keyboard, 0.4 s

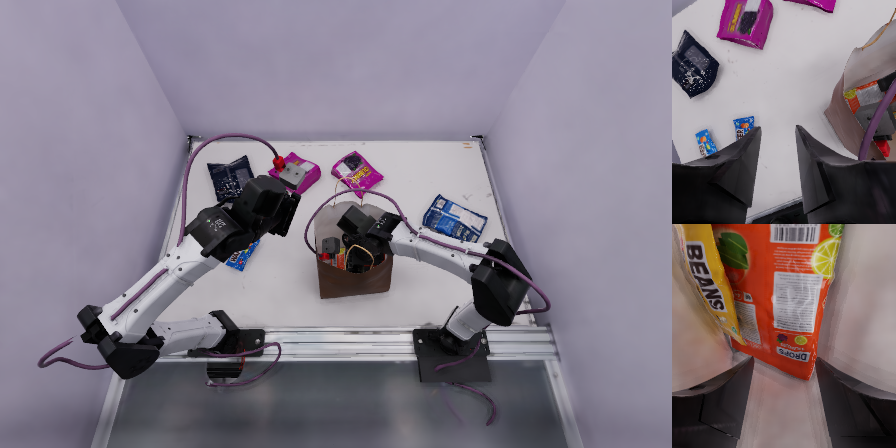R 100 870 378, -17 97 18, -2 -19 98, 65. L -127 679 412, 24 63 74, 89 16 -42, 38. Camera 969, 0 87 49, 100 -1 0

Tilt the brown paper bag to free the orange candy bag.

R> x1 L> d23 r11 s37 k3 q8 l5
